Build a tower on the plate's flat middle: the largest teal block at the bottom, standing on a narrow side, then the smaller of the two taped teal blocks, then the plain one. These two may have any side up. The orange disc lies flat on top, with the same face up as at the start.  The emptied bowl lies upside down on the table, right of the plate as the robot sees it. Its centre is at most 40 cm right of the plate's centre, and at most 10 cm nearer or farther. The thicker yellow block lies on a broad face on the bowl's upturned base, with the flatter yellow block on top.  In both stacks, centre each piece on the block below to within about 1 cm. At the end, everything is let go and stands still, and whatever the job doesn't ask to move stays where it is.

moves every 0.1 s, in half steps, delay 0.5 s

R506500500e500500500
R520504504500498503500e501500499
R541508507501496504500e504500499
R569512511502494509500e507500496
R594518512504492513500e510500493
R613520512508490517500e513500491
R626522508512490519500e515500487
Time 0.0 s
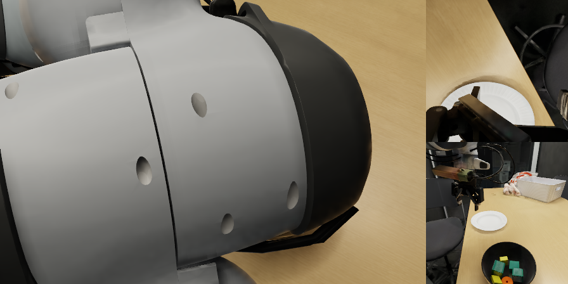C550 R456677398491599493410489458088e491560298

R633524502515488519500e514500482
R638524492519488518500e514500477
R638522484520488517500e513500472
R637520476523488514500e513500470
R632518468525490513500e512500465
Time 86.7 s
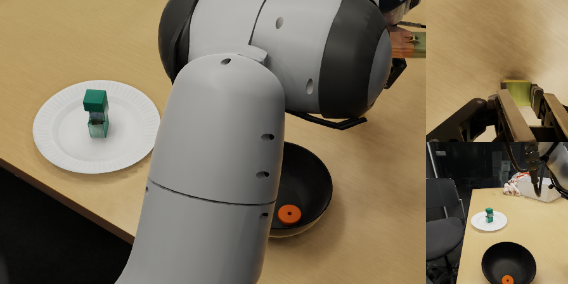C550 R565707446499598481400500505031e512597360

R499504499
R499504499499500499518
R499504499499500499518
R499504499499500499518
R499502499499500499511
R501492499
R501486499
R501484499
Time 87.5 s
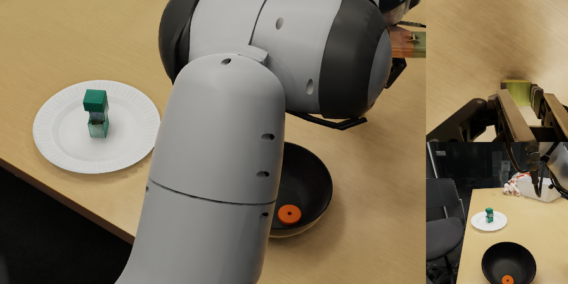C550 R565707446499598481400500505034e512597360

R502488496
R499490493
R499492490
R499492490
R498494491
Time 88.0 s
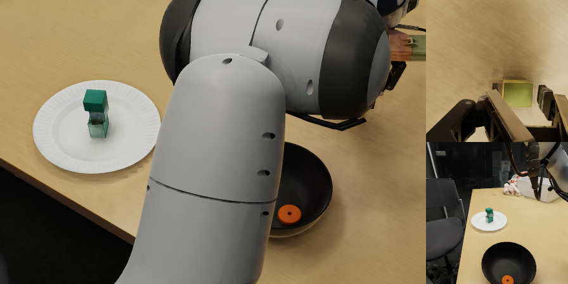C550 R564709447499598481400500505049e512598361

R497472494
R497452497
R487430482500492500500
R475416466503482500500
R462428440503474500500
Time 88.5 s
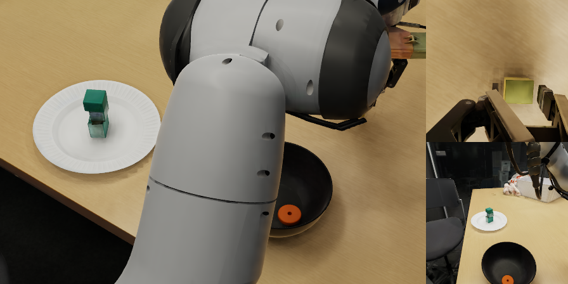C550 R565708447499598482400500505049e512598360

R451446418501468501500
R446464406503466500500
R446478404504466499500
R443484401506464500500
R445486402506464500500
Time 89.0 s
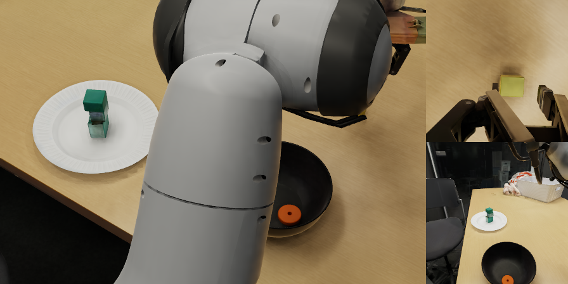C550 R563698446499598482400499502049e510593357

R443488403508464500506
R443488403508464500506
R443490406508464500505
R441492408510464499500
R443494409510464499500
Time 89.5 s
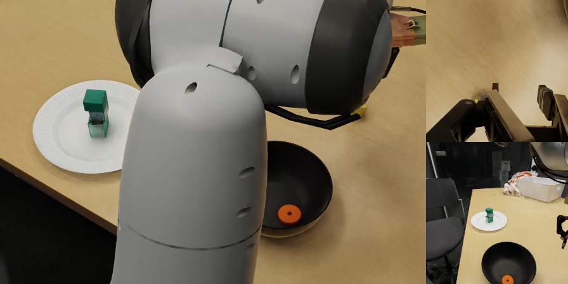C550 R555691432501598482401498484049e505578344

R443496412510464499500
R443498412510464499500
R445502415510464499500
R449502422510466499500
R461502441510472499500
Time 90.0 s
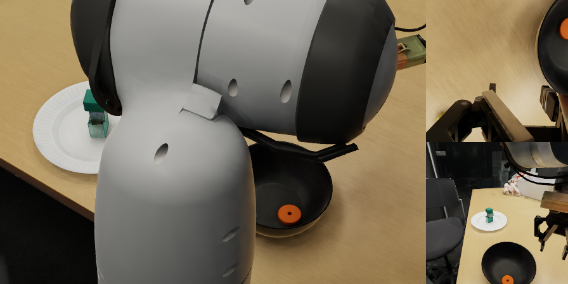C550 R545689416502599484406497465055e501568329

R470508454510476499505
R476514465510478499505
R482518473509480498500
R484518479509482498500
R487514485507484496500
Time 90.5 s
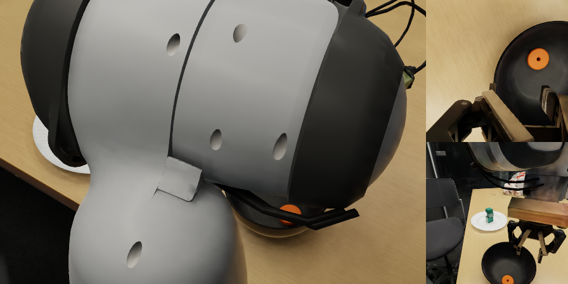C550 R535690400504599486414496449055e498562313

R491510490506486497500
R492508494506486497500
R493506495507486499500
R493506495509486498500
R495506497509488498500
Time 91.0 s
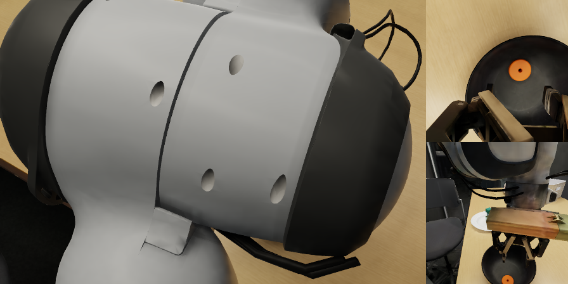C550 R531693393504599489420496441060e497561306

R497502500507490496500
R501498504506492497500
R502496509506494497500
R504496510506494497500
R504498510506494497500
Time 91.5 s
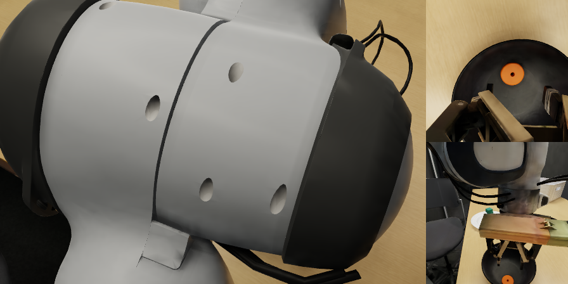C550 R529695390504599489423496437060e496561304

R501498507504496499500
R501498504
hold
hold
R500514500
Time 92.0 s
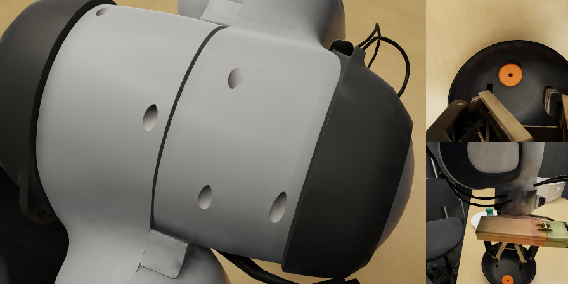C550 R528695389505599491424498435060e496561303

R501528501
R501548501
R503560503
R504558504500500500500
R507556505
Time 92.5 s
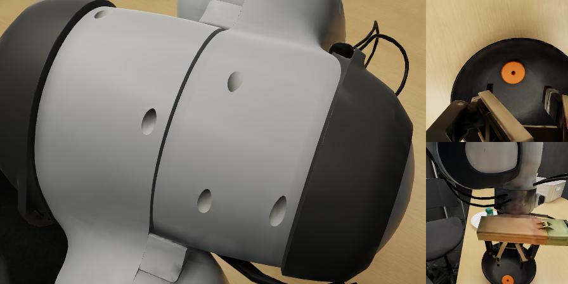C550 R528695390505600493425499434060e496561302

R507550505
R508544503
R510536502
R510532502
R511530501
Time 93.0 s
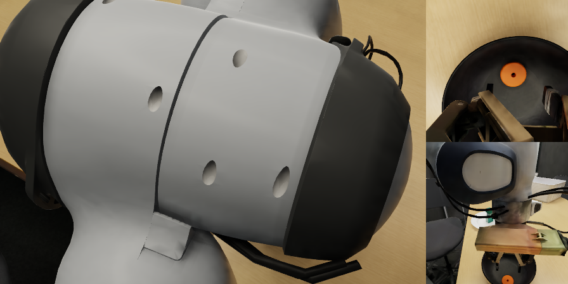C550 R528701390506600494426500433060e497561306

R510532499
R510528499
R511526498
R511522498
R511518498
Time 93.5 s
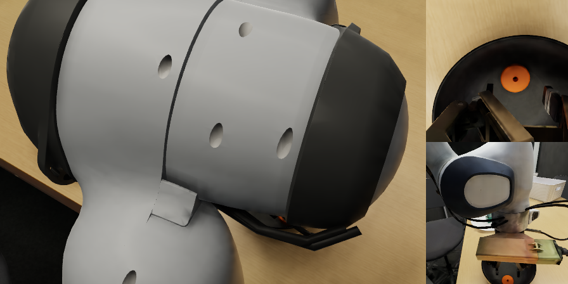C550 R527706390506600495426501433060e497562310

R510516499
R510514499
R511514501
R511514501
R510512502
